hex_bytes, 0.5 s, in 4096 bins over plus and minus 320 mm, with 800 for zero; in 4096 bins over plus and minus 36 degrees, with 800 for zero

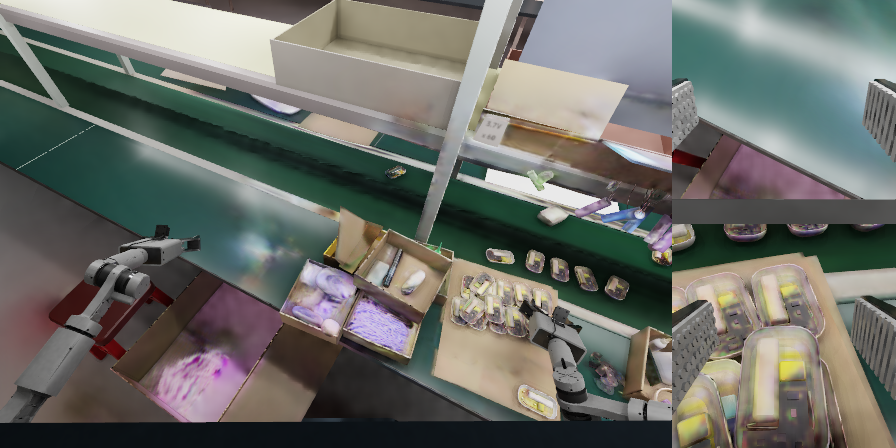R 568 816 373, 45 58 68, 84 -2 -55, 66. L -434 721 545, 0 67 74, 100 3 -2, 81. Base. Camera 882, 0 77 64, 100 0 0

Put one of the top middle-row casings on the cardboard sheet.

7B47F68817F67FD80D237800800800800800800000800800800
